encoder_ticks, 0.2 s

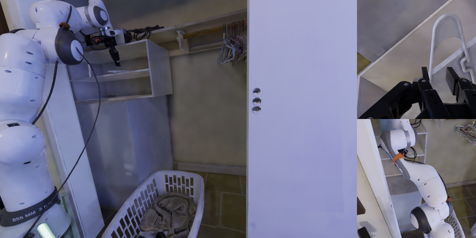R joints 14 17 35 -51 -12 88 54, 522 411 1054, 29 26 -92, 14 94 31, 30. Camera 81 -621 849, 67 71 -21, 71 -70 -10
2206,2243,2445,1471,1913,3048,2663,30

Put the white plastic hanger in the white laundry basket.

2202,2236,2446,1459,1915,3052,2662,30
